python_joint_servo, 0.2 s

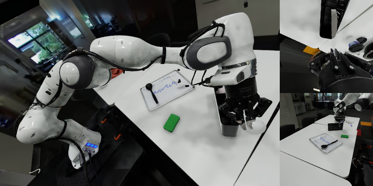R joints -22 68 -41 -54 6 111 96, 485 -610 162, -38 -33 -86, 63 -78 1, 12. Camera 217 -627 620, 29 72 -63, 65 -63 -42
arm.servo_j([-0.384, 1.190, -0.715, -0.951, 0.109, 1.942, 1.670])
arm.gripper.move(0.012)

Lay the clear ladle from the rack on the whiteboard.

arm.servo_j([-0.391, 1.113, -0.742, -0.905, 0.091, 1.822, 1.615])
arm.gripper.move(0.000)
